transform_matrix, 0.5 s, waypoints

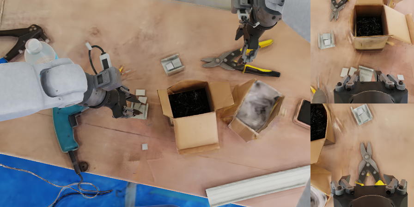R 567 -319 81, 1 12 -99, 100 -10 0, 82. L 425 -18 63, 5 -51 -86, -99 -11 1, 33. Camera 117 -39 992, 32 -3 -95, -8 -100 0
right matrix: 0.097 0.995 0.008 0.567 0.988 -0.097 0.124 -0.319 0.124 -0.004 -0.992 0.081; gripper: 0.082
left matrix: 0.100 -0.994 0.047 0.425 -0.855 -0.110 -0.507 -0.018 0.509 0.010 -0.861 0.063; gripper: 0.033

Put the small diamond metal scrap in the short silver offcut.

right matrix: 0.098 0.995 0.008 0.567 0.987 -0.098 0.125 -0.319 0.125 -0.005 -0.992 0.081
left matrix: 0.018 -1.000 0.010 0.325 -0.862 -0.021 -0.506 -0.010 0.506 0.001 -0.863 0.039
